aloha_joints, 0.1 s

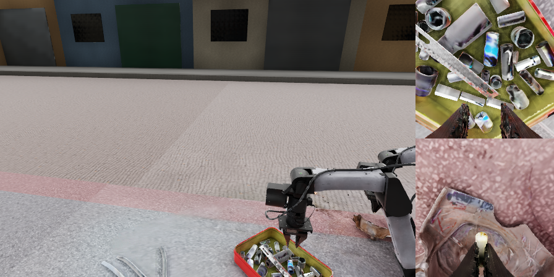R joints 38 102 77 -65 0 87, 250 -31 383, -1 0 -100, -76 -65 0, 6. L joints 44 115 106 -82 0 85, 270 496 436, -1 0 -100, -67 -75 1, 27. Camera -142 1089 1063, 80 -49 -35, -53 -85 0
[0.764, 2.004, 1.858, -1.431, -0.003, 1.490, 0.29, 0.662, 1.773, 1.341, -1.137, -0.006, 1.516, 0.06]

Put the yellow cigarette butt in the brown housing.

[0.764, 2.004, 1.858, -1.431, -0.003, 1.490, 0.28, 0.752, 1.799, 1.413, -1.187, 0.001, 1.739, 0.00]
